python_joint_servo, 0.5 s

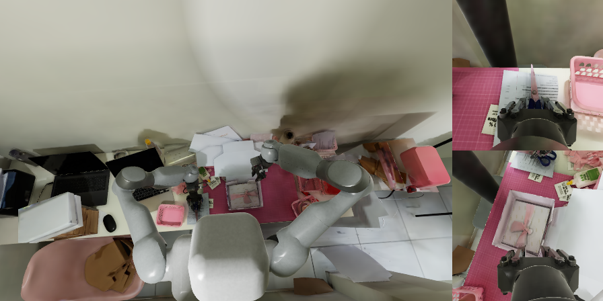R joints 68 47 -125 107 46 -11 -53, 368 -211 193, -17 16 -97, 94 33 -11, 36. L joints -23 -63 105 -87 -6 -42 56, 239 149 23, -63 -1 -78, -1 100 0, 33. Camera 69 -42 1364, 38 -2 -92, -8 -100 -1
right.servo_j([1.192, 0.815, -2.187, 1.872, 0.810, -0.185, -0.934])
right.gripper.move(0.036)
left.servo_j([-0.404, -1.098, 1.828, -1.518, -0.113, -0.740, 0.970])
left.gripper.move(0.033)

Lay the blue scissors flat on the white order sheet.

left.servo_j([-0.358, -1.091, 1.790, -1.486, -0.100, -0.751, 1.002])
left.gripper.move(0.058)
